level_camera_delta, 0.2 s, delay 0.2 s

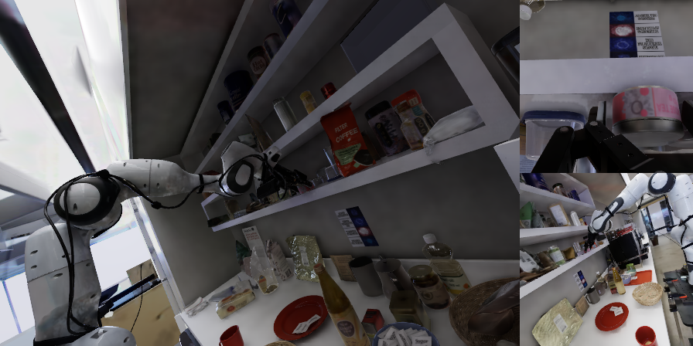R 174 46 832, 61 71 35, -50 0 87, 72. Camera 557, 5 -10 99, 90 43 0

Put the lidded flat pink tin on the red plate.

R500501500500500500461
